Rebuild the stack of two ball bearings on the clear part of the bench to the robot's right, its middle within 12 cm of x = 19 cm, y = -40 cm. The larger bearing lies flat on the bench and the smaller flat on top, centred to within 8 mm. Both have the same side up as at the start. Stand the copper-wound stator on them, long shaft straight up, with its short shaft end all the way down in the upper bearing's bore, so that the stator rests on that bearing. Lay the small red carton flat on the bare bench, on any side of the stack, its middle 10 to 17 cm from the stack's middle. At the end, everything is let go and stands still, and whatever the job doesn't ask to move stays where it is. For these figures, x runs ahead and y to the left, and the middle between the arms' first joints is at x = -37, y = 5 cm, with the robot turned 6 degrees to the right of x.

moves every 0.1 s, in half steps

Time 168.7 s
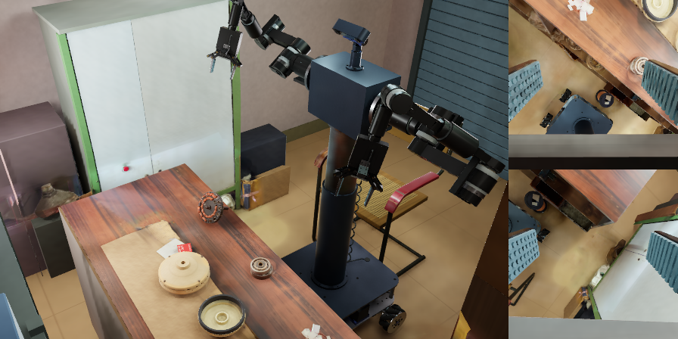C535 R460720746475595484407481532086 L572736544475595482406481529085

L493510503498502499500
L487520505498506499500
L476534510498512499500
L468544515497514498500
L456562519494518498500
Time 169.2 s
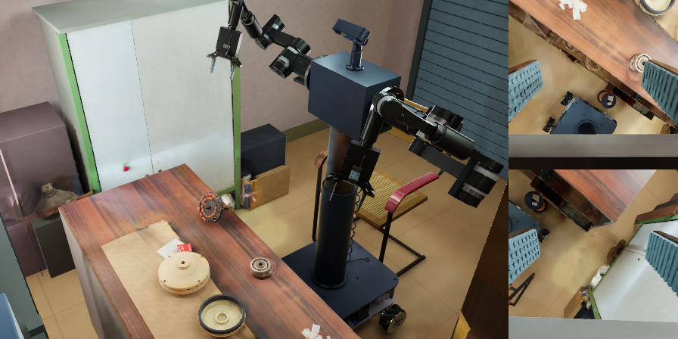C535 R460720746475595484407481532086 L565744546474595482409482537085

L448574523494522498500
L440586527494526498500
L432596529491530499500
L431600531490530500500
L432600529490530500500
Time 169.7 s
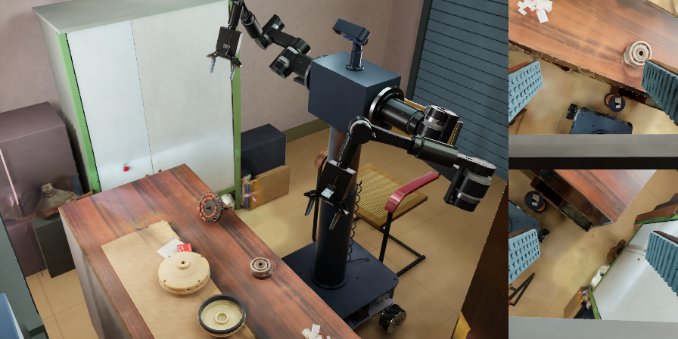C535 R460720746475595484407481532086 L548767553469593481421486560085

L432600529490530500500
L433600532490530500500
L433600532489530502500
L433600532489532502500
L434600533489532502500
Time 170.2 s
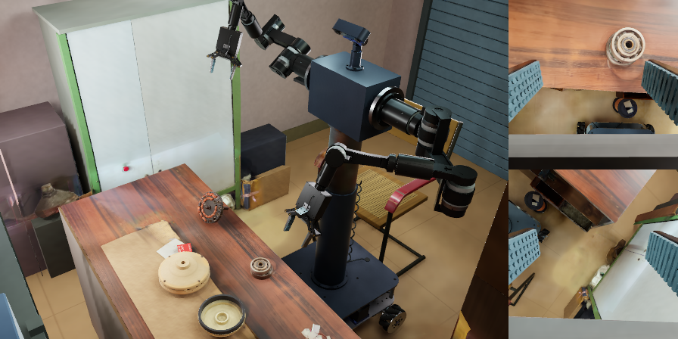C535 R460720746475595484407481532086 L531790560463591481439492579085

L434602533489530505500
L440594532489528505500
L445584528491524503500
L455568523493520503500
L466556518493516503500
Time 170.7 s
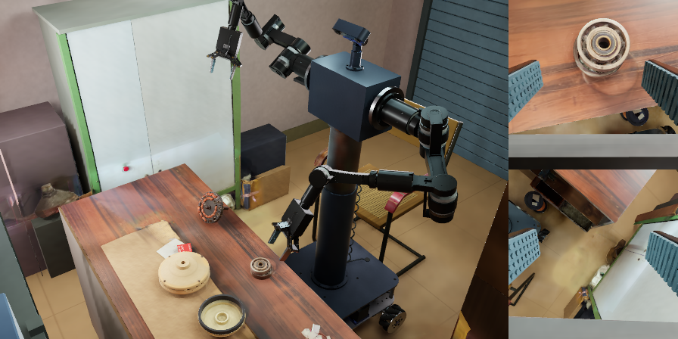C535 R460720746475595484407481532086 L516813567454587482460498592085

L476540510494512501500
L483526508497508501500
L493514503
L500506500
hold
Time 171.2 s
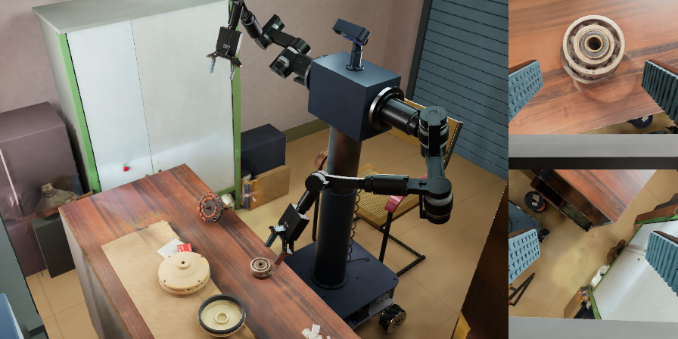C535 R460720746475595484407481532086 L512819569453586483465500594085

hold
L501512498
L501522498
L501542498
L499558497
L491556496
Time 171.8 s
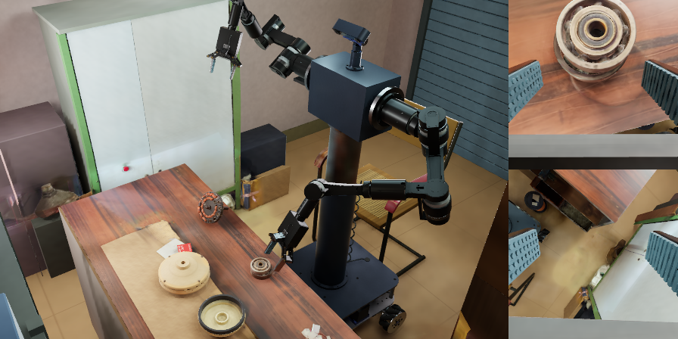C535 R460720746475595484407481532086 L511828568453586483465500594085

L481546492
L471524490
L465508488
L466500489
L471500490
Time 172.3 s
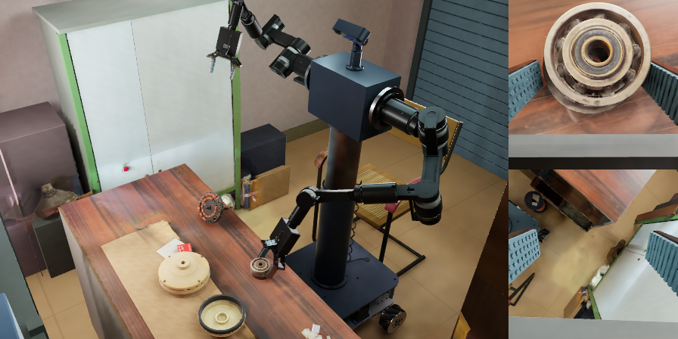C535 R460720746475595484407481532086 L504833565453586483465500594085

L480500491
L487500494
L494502498500500500460
L498502499500500500460
L501500498500500500460
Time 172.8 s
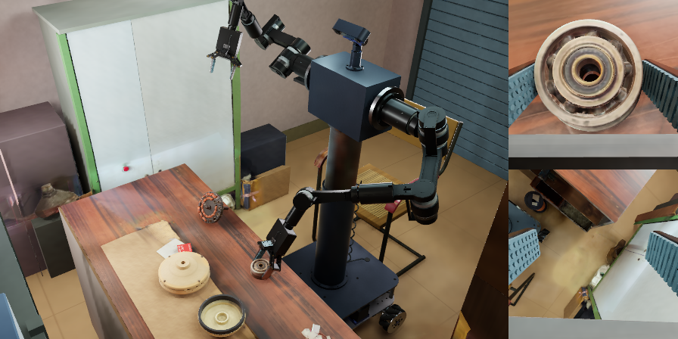C535 R460720746475595484407481532086 L501833564453586483465500594080

L501500498500500500460
L500500500500500500460
L499492502
L499482504
L500470500
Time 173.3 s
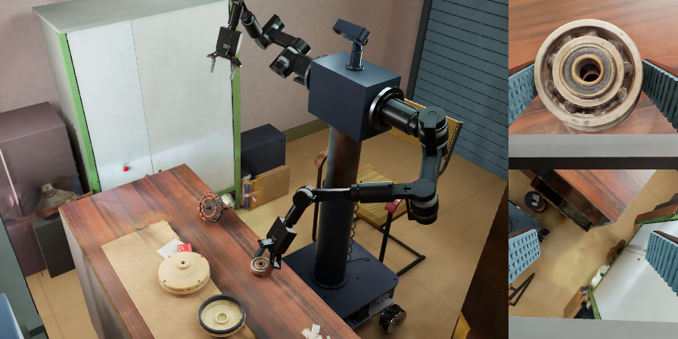C535 R460720746475595484407481532086 L502830566453587483465500594080

L500460493
L501466491
L501474496
L500488500
L498496499
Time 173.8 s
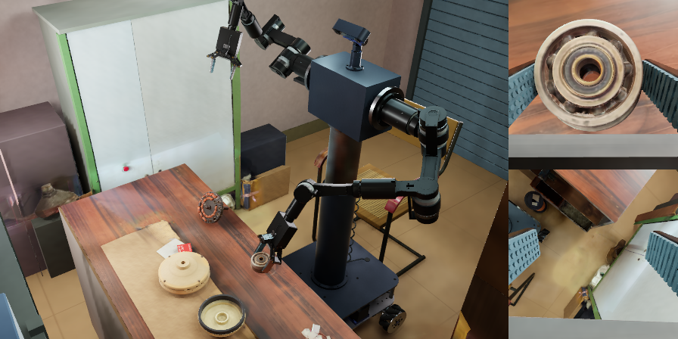C535 R460720746475595484407481532086 L502824565453587483465499594080

hold
hold
L497498515
L493496529
L488500550
L487506566
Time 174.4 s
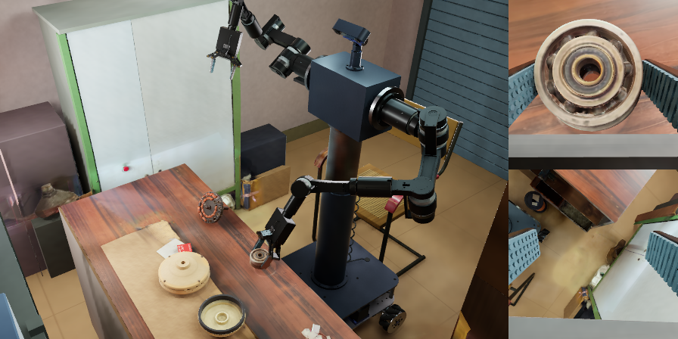C535 R460720746475595484407481532086 L500824571453587482465500594080

L486518570
L487524569
L492528548
L495528533
L498524513
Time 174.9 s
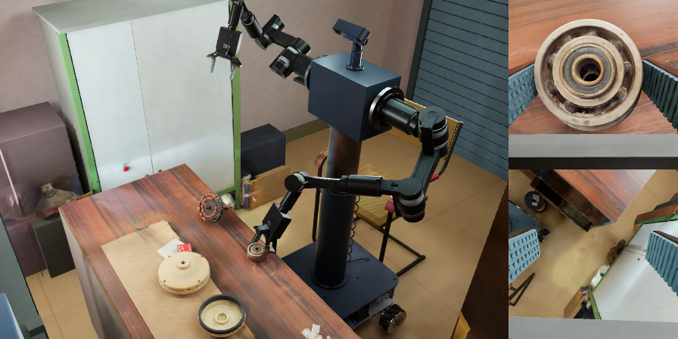C535 R460720746475595484407481532086 L498831584453587483465500594080

L499516504
L499508502
L500506500
L500504500499502502514
L500500500499502502505
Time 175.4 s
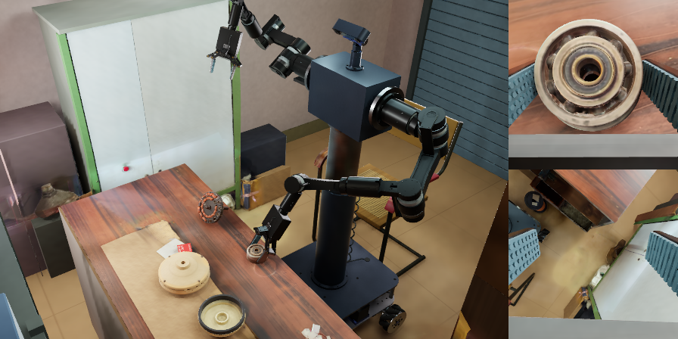C535 R460720746475595484407481532086 L498833585452586483466500594080

L498500499500500500505
L500500500
hold
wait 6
R501506491 L505496496
R505514482501500496500 L511492491501498498500
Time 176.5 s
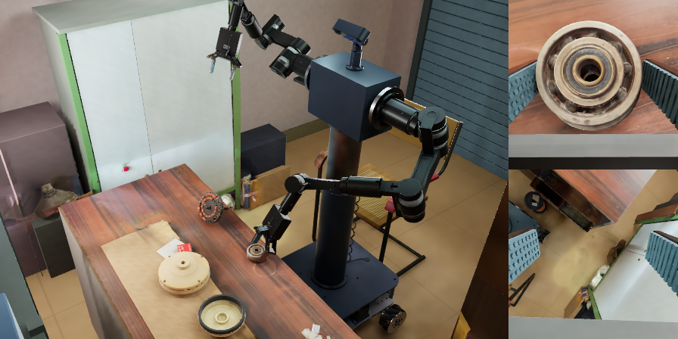C535 R460721745475595484407481532086 L498832585452586483466500594082

R510526468502498494500 L515482496
R510534456501498491500 L518472502
R513544441502500489500 L527458496498498499500
R518552430503500488500 L535450488499498497500
R523562416503498488500 L545442473502496494500
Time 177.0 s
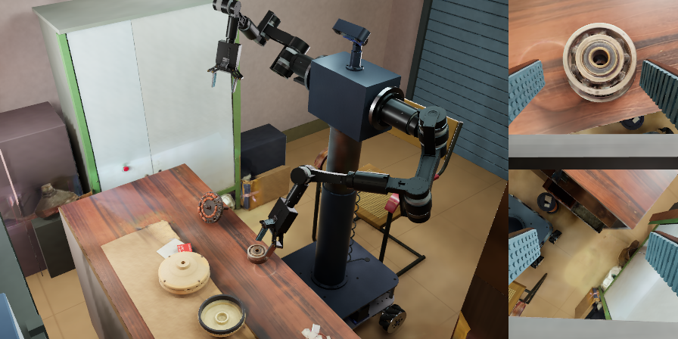C535 R463732730484597485406490533086 L505822583454587482464500593082

R524570408502498487500 L553438461503494492500
R522570406501498488500 L560434447504494491500
R521570405500498493500 L568432435505492489500
R522570404499496494500 L570432429505490489500
R525570403496494495500 L571430427505490489500
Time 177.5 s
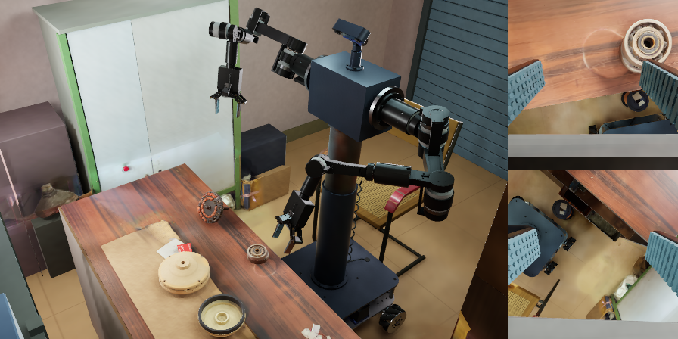C535 R469750704492598483405497531086 L522805568464592483459500591082

R526570404492494497500 L570432429504492491500
R526568404489496498500 L568434432506492492500
R527568403484494499500 L555446443504492493500
R526568404481494499500 L546456454503492495500
R526568404479496498500 L533470469502496497500
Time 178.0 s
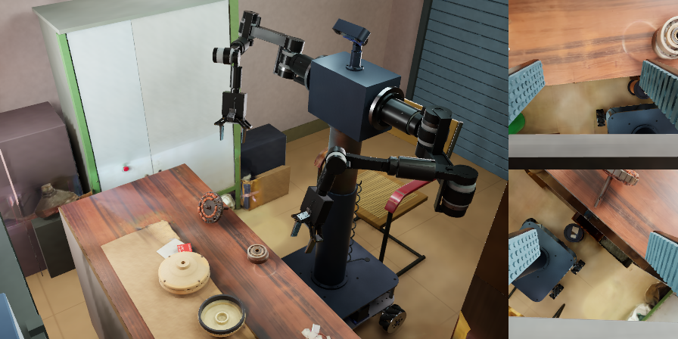C535 R475767678494595469404502527086 L537791554471595485453500588082

R529570404477494499500 L520478477
R530570406474494499500 L510490490
R530568406474496499500 L502498497
R532570406471496500500
R537570407471496500500
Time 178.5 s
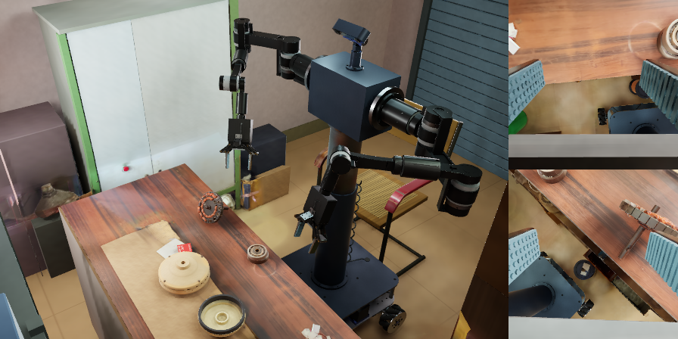C535 R482785653495584446403508522086 L539789551472595485453500588082

R536570411471498500500
R536568411472500503500
R538564412475502505500
R541560412478502504500
R543558411481504507500
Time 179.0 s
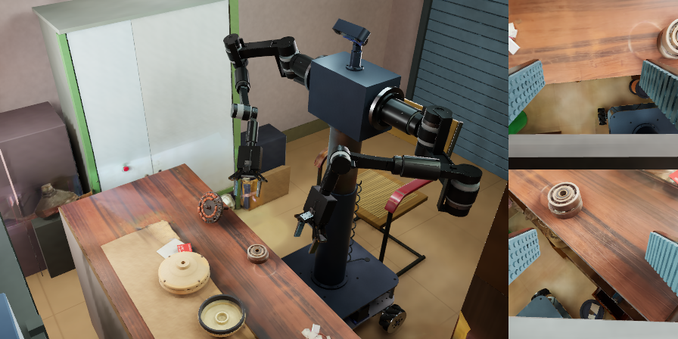C535 R490801629491569428403510523086 L539789551472595485453500588082

R544556414483508510500
R545552409487510513500
R546550408489510512500
R545542412492512512500
R544538421495512511500
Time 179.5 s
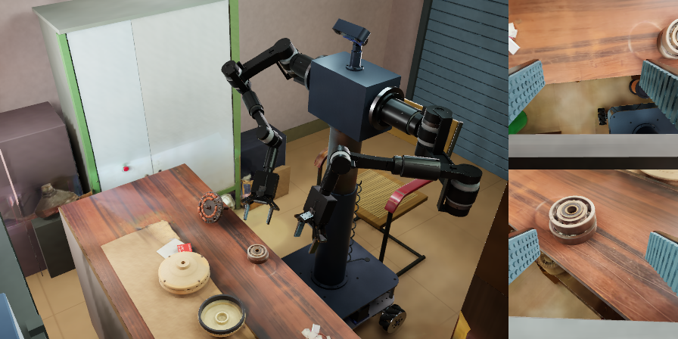C535 R499814608477561424406505533086 L539789551472595485453500588082

R539530432496510509500
R534524443497510508500
R524516461499506504500
R518510474501504503500
R510504485
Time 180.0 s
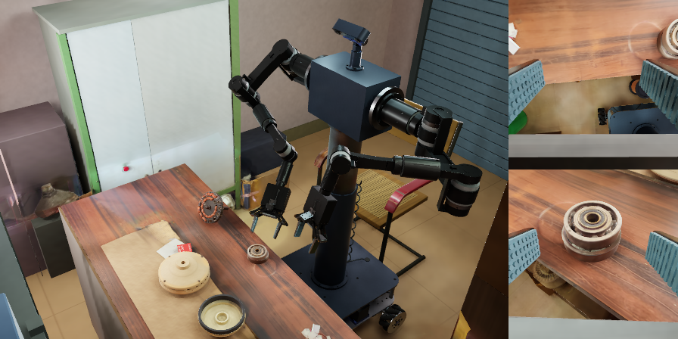C535 R505820596467558425408499540086 L539789551472595485453500588082

R505502496
hold
hold
hold
R499508494
R498518489
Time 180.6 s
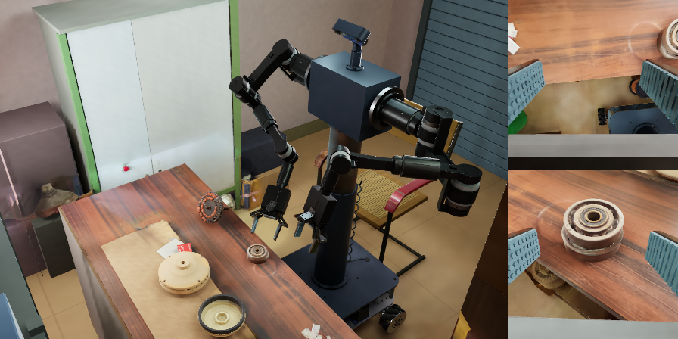C535 R505820595467558425409499540086 L539789551472595485453500588082

R496534481
R494546474
R492540468
R491532467
R488514465
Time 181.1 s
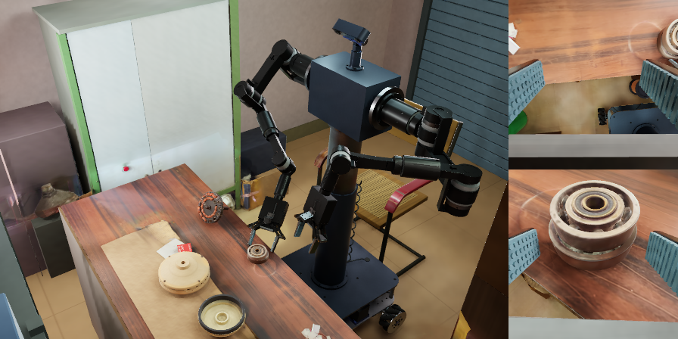C535 R503830588467558425409499540086 L539789551472595485453500588082

R486502464
R488496468
R489498473
R492500480
R497500486
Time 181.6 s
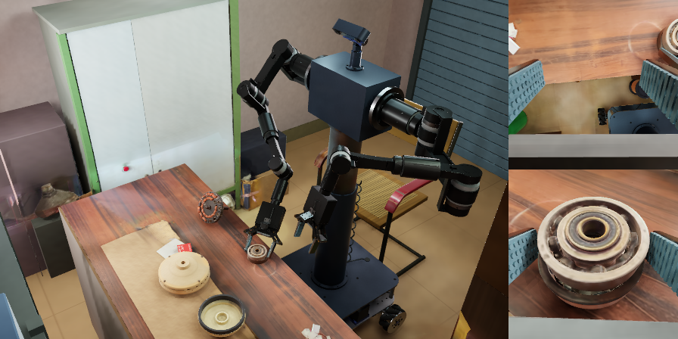C535 R499831581467558425409499540086 L539789551472595485453500588082

R499500494497500501460
R499500497497500501460
R499500502500500500460
R503498499500498500460
R500500500500500500460
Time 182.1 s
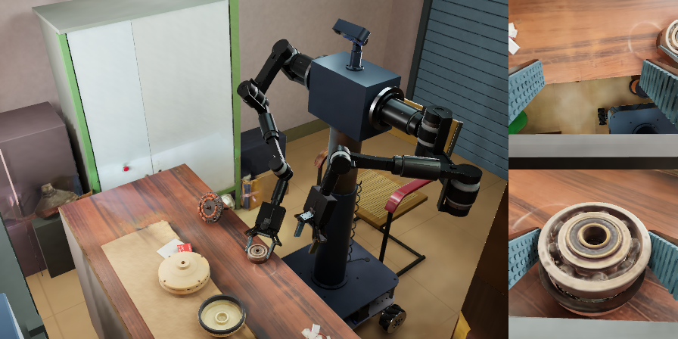C535 R500830580467557425408500540080 L539789551472595485453500588082

R501490498
R505480496500498500490
R504468498
R501458498
R498464499
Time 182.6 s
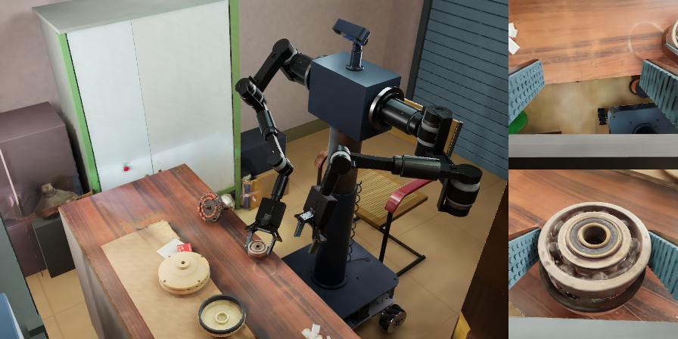C535 R500825580467557425408500540080 L539789551472595485453500588082

R497474501
R497488501
R498496499
hold
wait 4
R489496505
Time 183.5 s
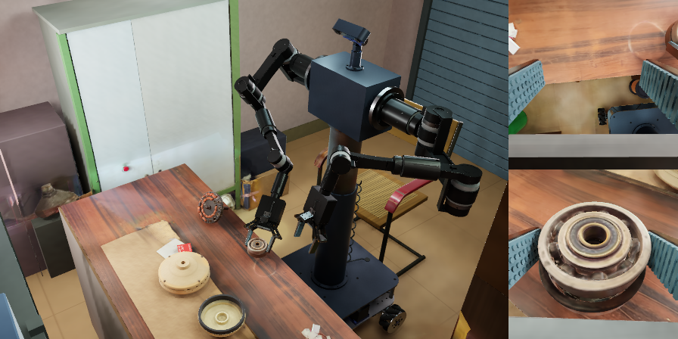C535 R499822580467557425408500540080 L539789551472595485453500588082

R479492513
R457482524500504500490
R440478532500506500490
R418470543499508502490
R404466553499508502490
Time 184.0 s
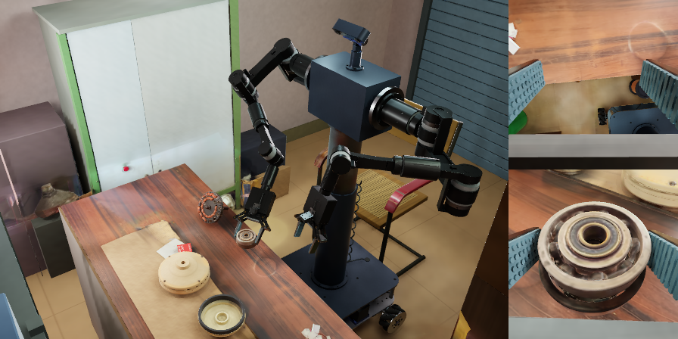C535 R486816588465557426410500543080 L539789551472595485453500588082

R397466559500510500490
R396466560500512500490
R397468563500512500490
R399470567500514500490
R401472571500516500490
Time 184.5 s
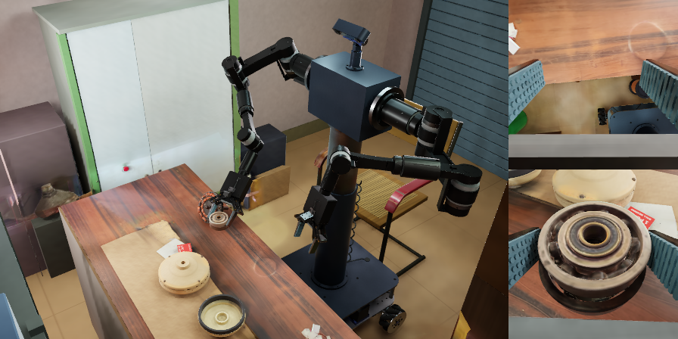C535 R459808605456557430415500553080 L539789551472595485453500588082

R402476574502518501490
R404480577502518501490
R406484579500518500490
R408490582500520500490
R411492585500520500490
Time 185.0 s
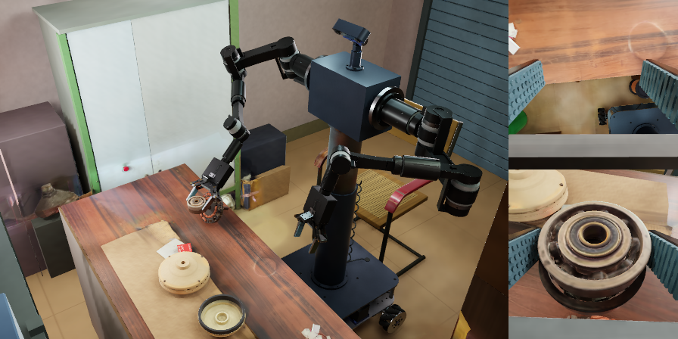C535 R436804625446557439425500566080 L539789551472595485453500588082

R411500592500518500490
R409508598500518500490
R418518599502516501490
R428526599502514501490
R437538600500514500490
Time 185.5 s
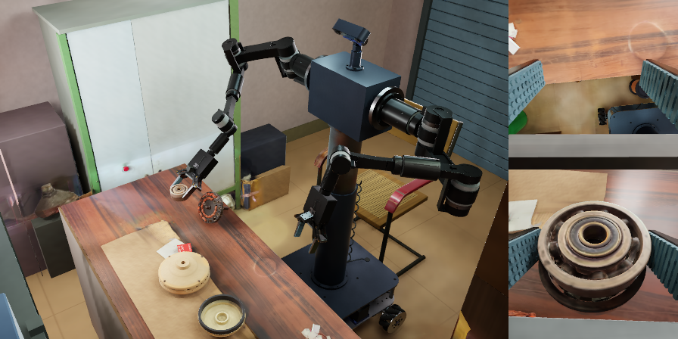C535 R417807647438557446435500576080 L539789551472595485453500588082

R443544602500512500490
R453554598502508501490
R458560595502508501490
R469562581
R477560566500504500490
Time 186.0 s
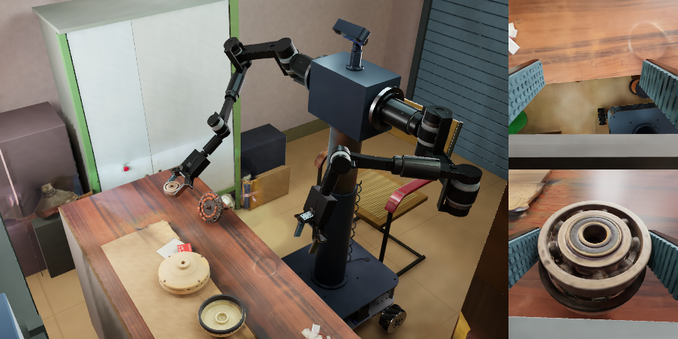C535 R405822673433557452441500581080 L539789551472595485453500588082

R487552540
R497542519
R499528509
R502520501
R500512500
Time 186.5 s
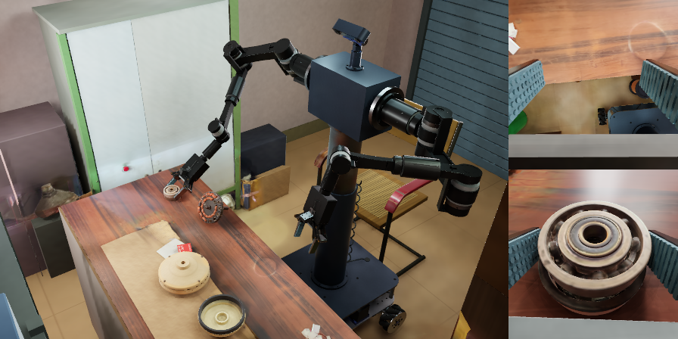C535 R403830677433557453442500582080 L539789551472595485453500588082

R502506501
R502502501500500500514
hold
hold
hold
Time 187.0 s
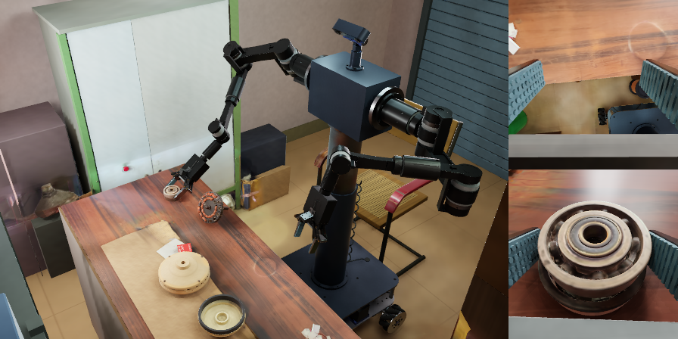C535 R403830677433557452442499581081 L539789551472595485453500588082

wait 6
R496496507
R492490512
R497476508
R499464504
R504452508
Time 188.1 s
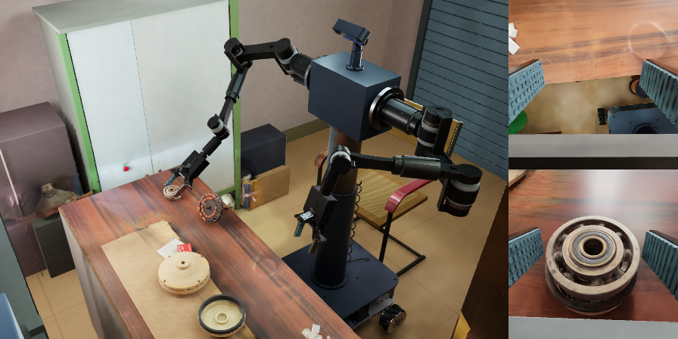C535 R403825678433557452441500581081 L539789551472595485453500588082

R510442510
R514434515
R519428518
R519436518
R516444516
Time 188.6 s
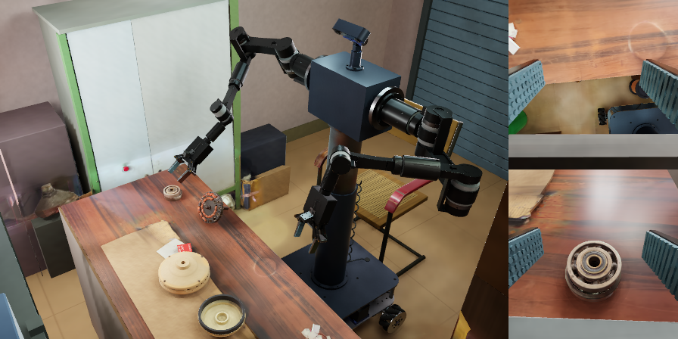C535 R408808681433557452441500581081 L539789551472595485453500588082

R511460512
R506474509
R501488506
R499496502
hold
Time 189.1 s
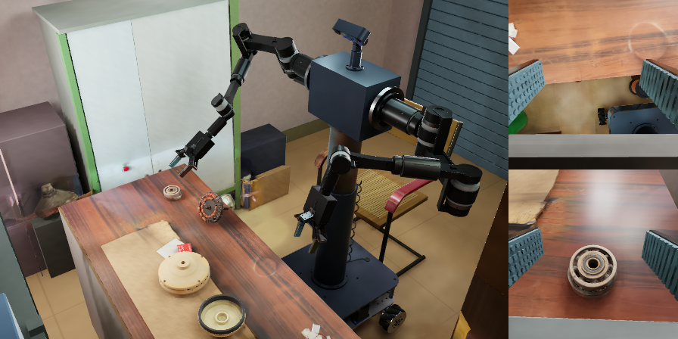C535 R410804683433557452442500581081 L539789551472595485453500588082

hold
R505500486501500498496
R511502473
R518502452
R522504440499498497500
R529506418501494496500
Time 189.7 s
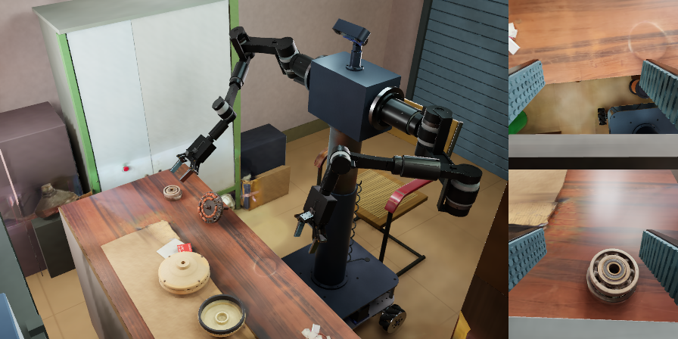C535 R413804673434558452441500581078 L539789551472595485453500588082

R535508403502496494500
R541508393503496495500
R544508389505494496500
R544510389505494496500
R545510388506496495500
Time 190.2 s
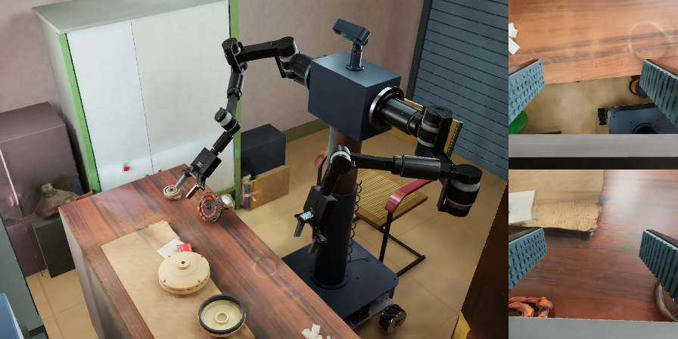C535 R422807646438563453438499579078 L539789551472595485453500588082

R546512389505496496500
R546512389502494497500
R548520390501494498500
R551524392500494500500
R551526397499492502500
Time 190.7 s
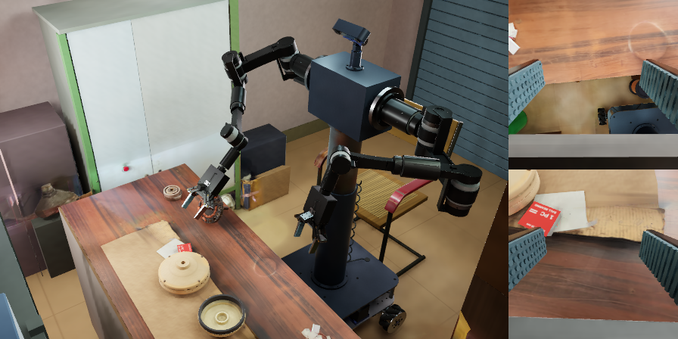C535 R433812618441565451435498576078 L539789551472595485453500588082

R547524399496492502500
R540522416496494502500
R534520431496494502500
R523514455
R517510468497498501500
